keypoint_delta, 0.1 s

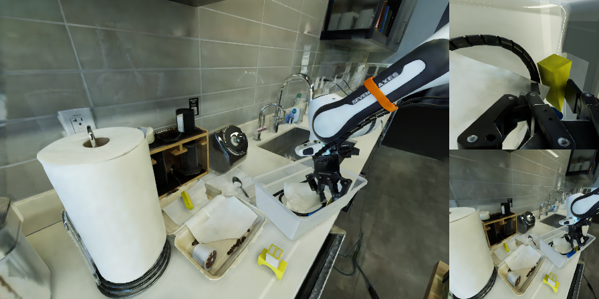R 357 420 447, 16 93 -33, 55 -36 -75, 35. Camera 453, 1 46 89, 100 -3 0

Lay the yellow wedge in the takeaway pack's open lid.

R500502499495502503501499497
